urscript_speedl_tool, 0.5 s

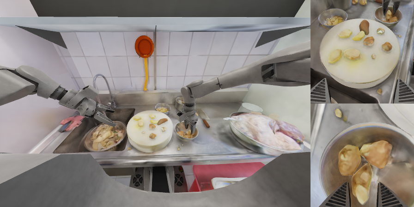R 263 543 451, 20 98 -3, -40 11 91, 51. L -256 358 392, 56 78 27, 43 0 -90, 119. Base. Camera 617, 0 55 84, 100 1 0

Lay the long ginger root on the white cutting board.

speedl(in_tool([0.000, -0.001, 0.056, 0.00, 0.00, -0.01]), a=5) # right
rq_move(147) # right
speedl(in_tool([0.000, 0.000, 0.000, 0.00, 0.00, 0.00]), a=5) # left
rq_move(3) # left
set_base([0.000, 0.000, 0.000])
